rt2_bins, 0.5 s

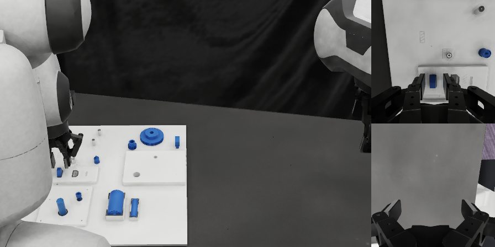R 335 -253 315, 2 -2 -100, -100 1 -2, 85. L 452 380 51, 1 1 -100, 10 -100 -1, 27. Camera -340 -7 908, 74 8 -67, 10 -99 0

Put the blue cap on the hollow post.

0 128 128 128 128 128 128 0 149 97 128 127 128 128 174
